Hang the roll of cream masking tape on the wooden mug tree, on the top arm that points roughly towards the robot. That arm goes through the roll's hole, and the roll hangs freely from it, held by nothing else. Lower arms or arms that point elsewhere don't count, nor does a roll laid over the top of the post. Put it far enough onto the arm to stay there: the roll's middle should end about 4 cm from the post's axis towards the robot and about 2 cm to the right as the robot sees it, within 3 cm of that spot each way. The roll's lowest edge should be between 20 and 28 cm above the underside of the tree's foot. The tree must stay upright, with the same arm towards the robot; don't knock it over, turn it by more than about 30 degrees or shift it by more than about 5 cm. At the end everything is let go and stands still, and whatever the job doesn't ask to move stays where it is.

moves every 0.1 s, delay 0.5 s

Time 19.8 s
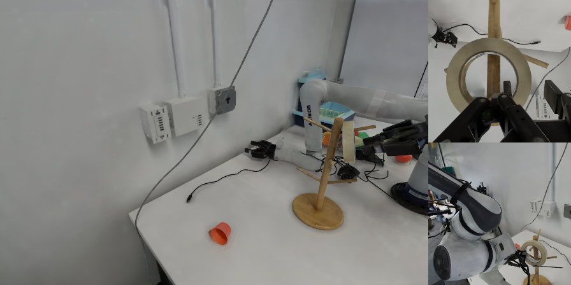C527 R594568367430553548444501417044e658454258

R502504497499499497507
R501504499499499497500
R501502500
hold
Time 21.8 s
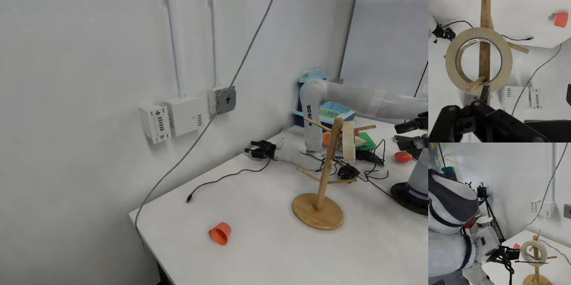C527 R599559358430553547445501417087e671453245

hold
hold
hold
hold
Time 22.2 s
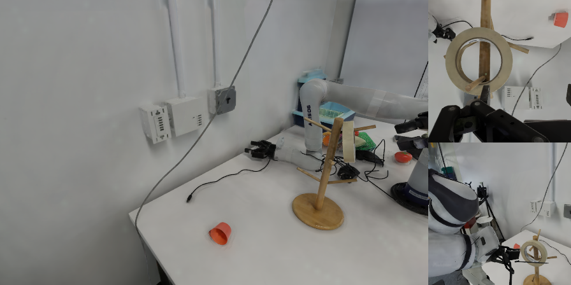C527 R599559358430553547445501417087e671453245

done
